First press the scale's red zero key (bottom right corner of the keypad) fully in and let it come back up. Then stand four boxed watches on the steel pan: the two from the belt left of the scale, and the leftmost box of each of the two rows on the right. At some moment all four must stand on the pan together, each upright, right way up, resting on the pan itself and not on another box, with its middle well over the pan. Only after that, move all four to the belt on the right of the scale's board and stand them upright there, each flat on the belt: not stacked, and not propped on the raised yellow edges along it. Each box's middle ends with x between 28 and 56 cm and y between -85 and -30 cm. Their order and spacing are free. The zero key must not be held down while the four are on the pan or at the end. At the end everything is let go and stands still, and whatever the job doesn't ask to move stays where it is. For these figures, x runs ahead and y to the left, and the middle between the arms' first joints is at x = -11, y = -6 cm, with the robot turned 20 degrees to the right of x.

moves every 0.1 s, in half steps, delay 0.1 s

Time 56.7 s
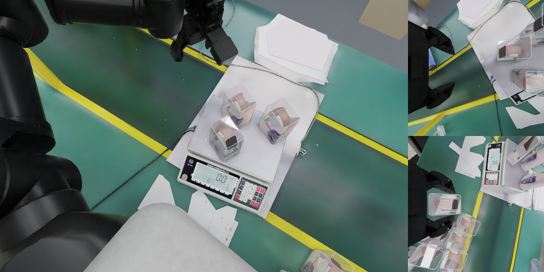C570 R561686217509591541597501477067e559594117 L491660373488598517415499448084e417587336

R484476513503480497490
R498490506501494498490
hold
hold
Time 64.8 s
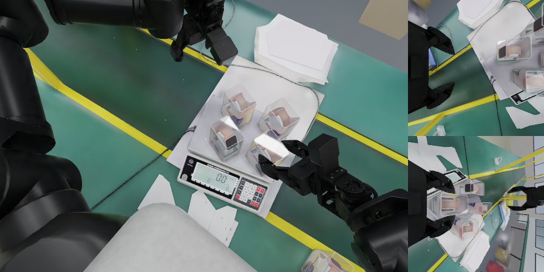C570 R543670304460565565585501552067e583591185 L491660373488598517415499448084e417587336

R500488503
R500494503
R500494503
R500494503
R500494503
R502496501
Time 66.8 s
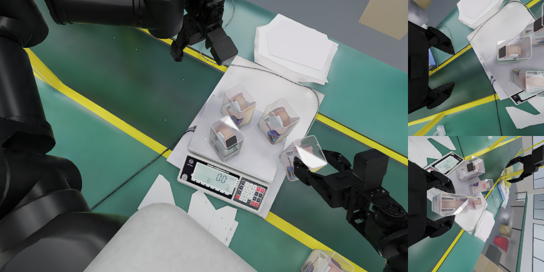C570 R568668300480564574597500526067e584590173 L491660373488598517415499448084e417587336

R557520486497518500490
R557524486497518500490
R557526486500516500490
R557530486500516500490
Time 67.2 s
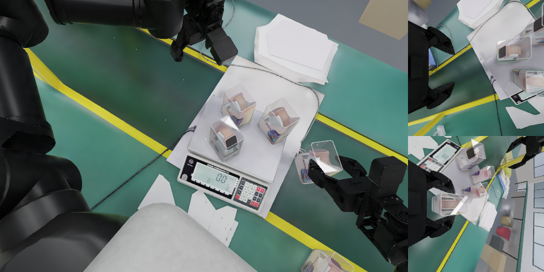C570 R581671297491564576599500512067e584592170 L491660373488598517415499448084e417587336

R556532484499516502490
R554532486499514502490
R556532484500514500490
R556534484498516499490
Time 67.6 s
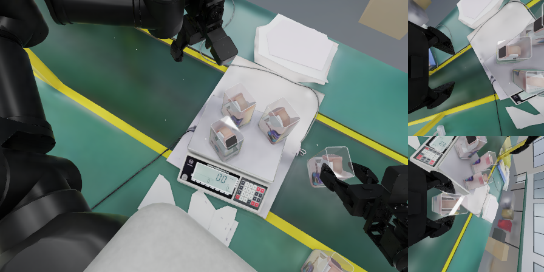C570 R592676295498564577600500502067e584595169 L491660373488598517415499448084e417587336

R556534484497516500490
R554532486499514502490
R553532488500514500490
R551534486500514500490
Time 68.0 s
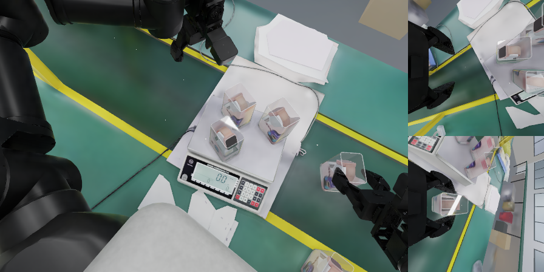C570 R603681292507564577600500491067e584597169 L491660373488598517415499448084e417587336

R550532488499514502490
R551532486499514502490
R553530488500514500490
R553530488498514499490
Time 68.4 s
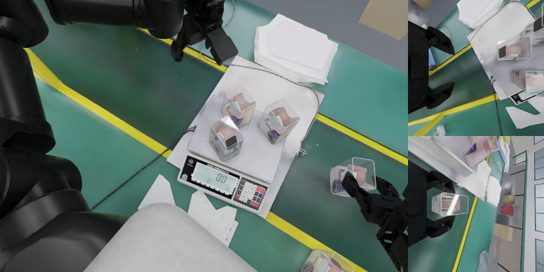C570 R614687290514564575598500482067e583601170 L491660373488598517415499448084e417587336

R553532488498514499490
R553530490500514500490
R553530488500516500490
R547536488500514500490
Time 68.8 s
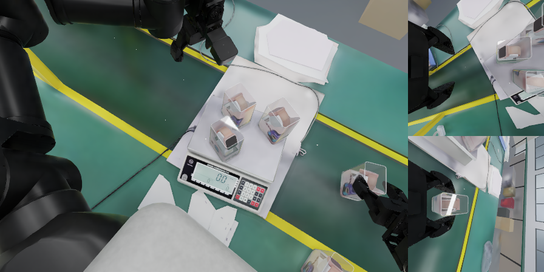C570 R624692288521564574596500473067e583604172 L491660373488598517415499448084e417587336

R543540490500512500490
R526544494499508502490
R511544496
R500528500500500500517
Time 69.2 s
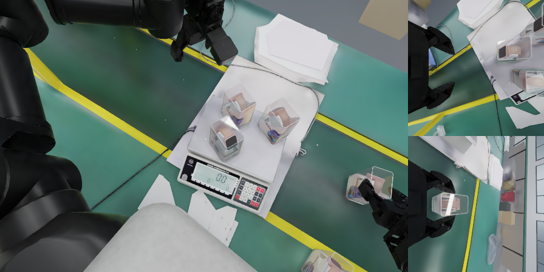C570 R632699286527564572594500465067e582608175 L491660373488598517415499448084e417587336

R498514499500500500517
R498504499500500500515
R498506499497500500507
R498494499
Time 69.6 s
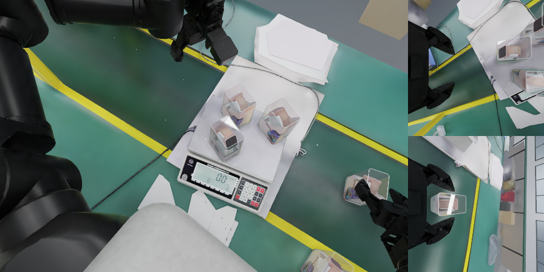C570 R633701286527564572594500465082e581610176 L491660373488598517415499448084e417587336

R497482497
R500466494
R499462489
R498462490
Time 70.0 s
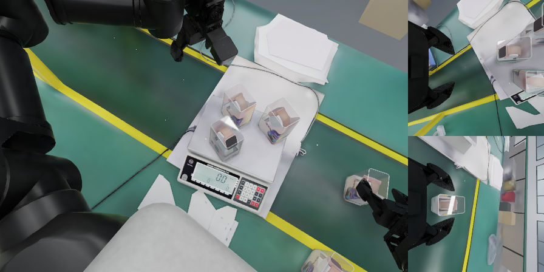C570 R632697286527565572594500465083e582607175 L491660373488598517415499448084e417587336

R497466492
R498482493
R500494497
R500502497
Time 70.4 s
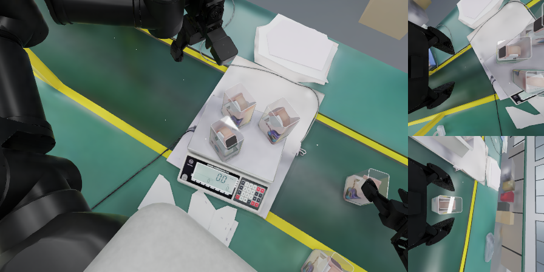C570 R632691285527564572594500465083e583604171 L491660373488598517415499448084e417587336

R501504496
R500504497
R500504497
R500504497
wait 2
R483496517503492500500e499504504
R433476566509474502500e498510517
R366450622515454505500e497518537
R309422655522436505500e493526554
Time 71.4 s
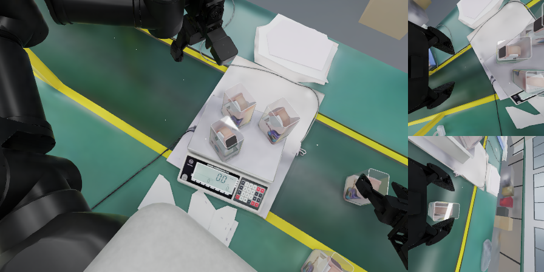C570 R623689292517562576597501477083e582605174 L491660373488598517415499448084e417587336

R276404653525428505500e488532561
R274396628525428505500e483536562
R290392599523432504500e480536560
R328402565520444501500e480532551
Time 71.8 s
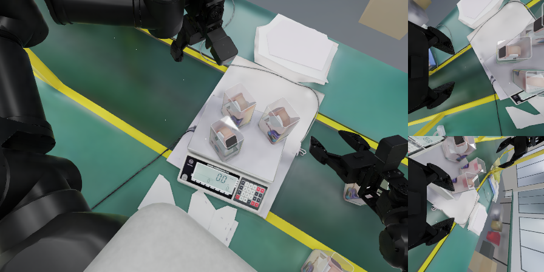C570 R584673317479551583597504522083e580610184 L491660373488598517415499448084e417587336

R375422541516460500500e481526537
R426452521510476501500e489516522
R471478509504490501500e495508509
R493494502
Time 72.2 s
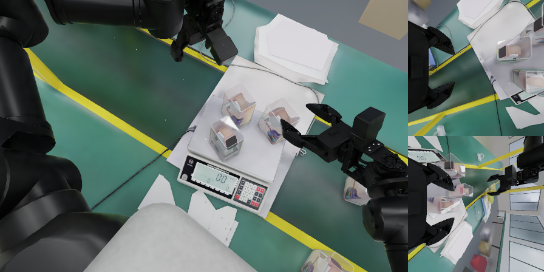C570 R557657327453543577586500552083e577615192 L491660373488598517415499448084e417587336

hold
hold
hold
R495514509
R494528516500502500500
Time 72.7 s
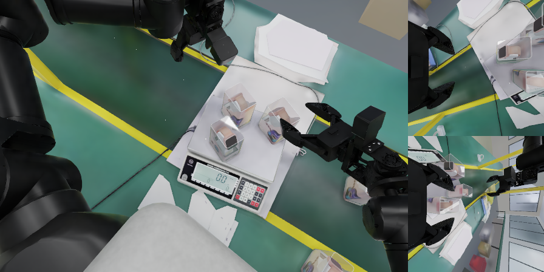C570 R557657327453543577585500552083e577616193 L491660373488598517415499448084e417587336

R490538521
R490544521500502500500
R493544515
R496546507
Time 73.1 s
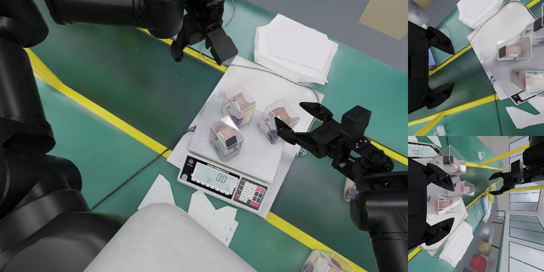C570 R555664331454542578586500551083e574619196 L491660373488598517415499448084e417587336

R500542503
R497536500
R498520499
R498508499500500500470
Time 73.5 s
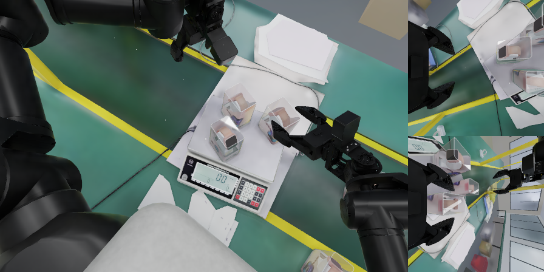C570 R555671332454543578586500551083e572622198 L491660373488598517415499448084e417587336

R499502502502500501470
R499500502502500501476
R500502500500500500488
R500492500500500500488
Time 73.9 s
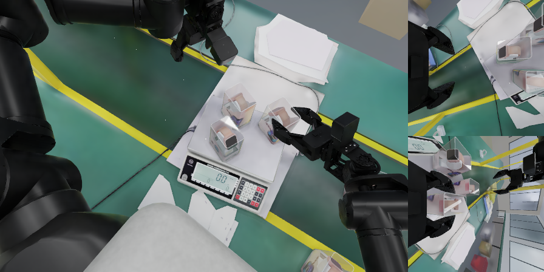C570 R555672332454542578586500551067e572623198 L491660373488598517415499448084e417587336

R500480500500500500487
R500472500
R502466501
R502474504
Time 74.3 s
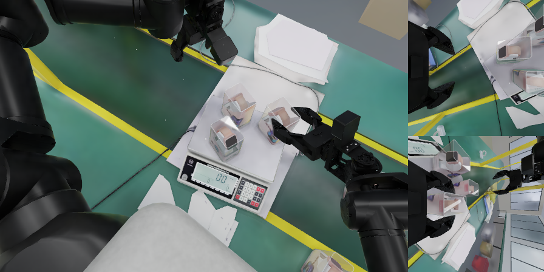C570 R554670331454543578586501551067e572621198 L491660373488598517415499448084e417587336

R503486503
R503492503
R503492503
R502492501
R502492501
R502494501
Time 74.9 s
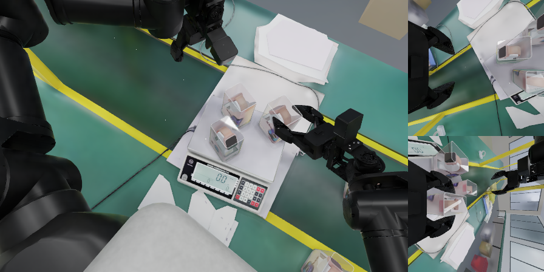C570 R555668331454543578586501551067e573621197 L491660373488598517415499448084e417587336

R502496501
hold
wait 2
R518500492500508500490
R535500480500518500490
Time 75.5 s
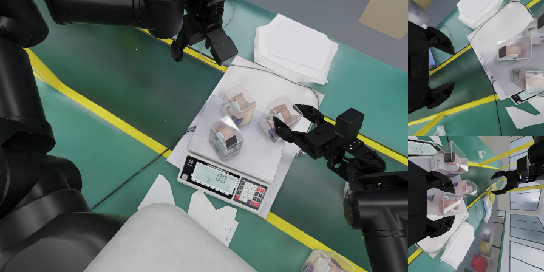C570 R555667332455542579587500550067e573621196 L491660373488598517415499448084e417587336

R546502471500522500490
R546504468500522500490
R546502468499522502490
R546502468499522502490
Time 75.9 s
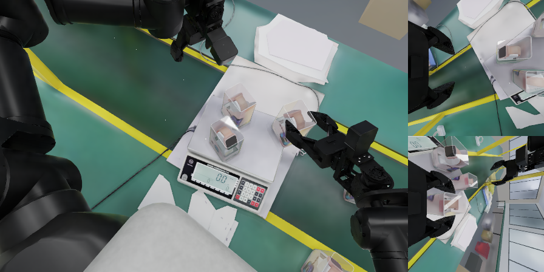C570 R565667327468542585594500535067e576621188 L491660373488598517415499448084e417587336

R546504468500522500490
R546508468500524500490
R546514468499524502490
R545516470499522502490
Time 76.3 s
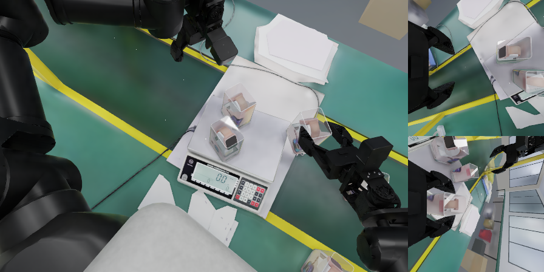C570 R575667321482542589598500520067e577621180 L491660373488598517415499448084e417587336

R545524470499522502490
R542528470500522500490
R538534472500520500490
R536538473499520502490
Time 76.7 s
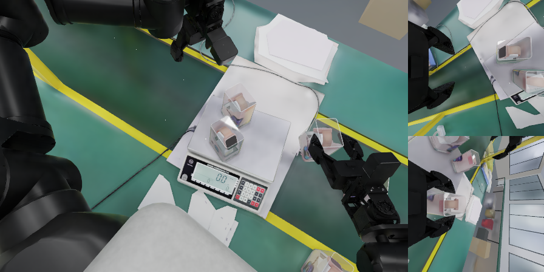C570 R586671315498542591600500502067e576624173 L491660373488598517415499448084e417587336

R535542475499518502490
R532544478500518500490
R535550478500518500490
R532552478499518502490
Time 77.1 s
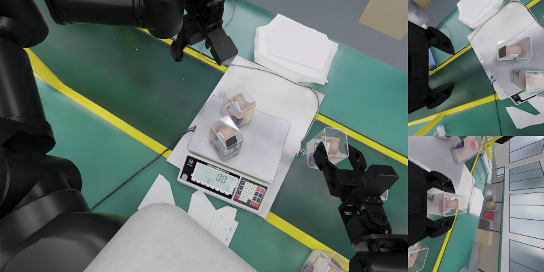C570 R593678311511541590599500488067e574627169 L491660373488598517415499448084e417587336

R532552478499518502490
R528548479499516502490
R528550479499516502490
R531550479500516500490
